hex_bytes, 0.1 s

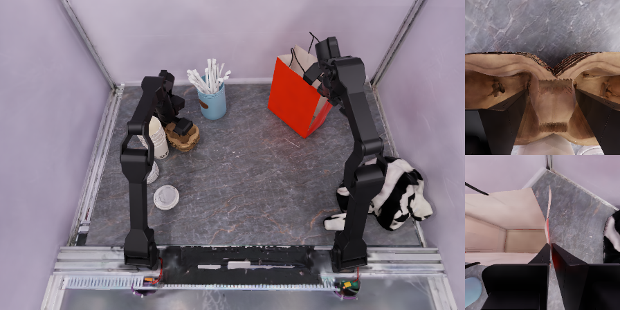R 286 709 602, 27 85 45, 67 17 -73, 1. L -264 909 624, 0 100 1, 85 0 -53, 63. Camera 971, -3 87 49, 100 4 0

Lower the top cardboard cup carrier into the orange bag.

800800800800800800FFF8077FC7FC80A8118006A0
